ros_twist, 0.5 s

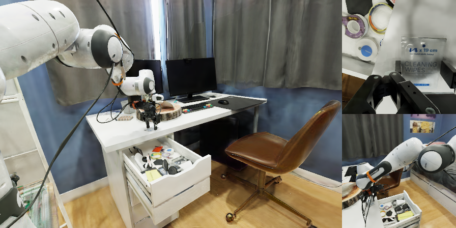R 612 467 9, 0 -1 -100, -28 96 0, 55. Camera 138 -388 369, 57 77 -28, 79 -61 -6

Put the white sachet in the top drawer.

twist: {linear: {x: 0.001, y: 0.000, z: 0.050}, angular: {x: 0.00, y: 0.00, z: 0.00}}
gripper: {position: 0.041}
